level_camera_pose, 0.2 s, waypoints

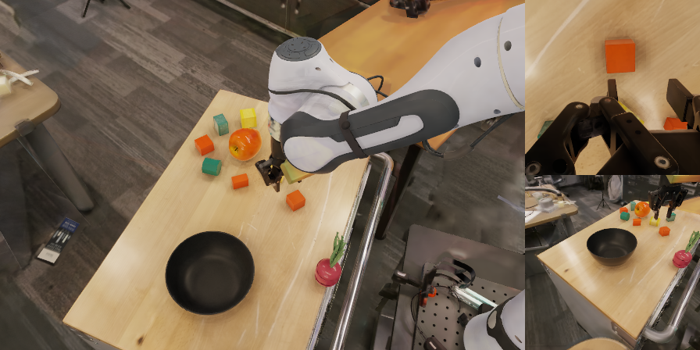R 53 740 533, 1 100 0, -88 0 -47, 51. Camera 817, 0 80 60, 100 0 0
R513685383501600500412500453051

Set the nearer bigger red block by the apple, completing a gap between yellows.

R518684382500600500414500449051
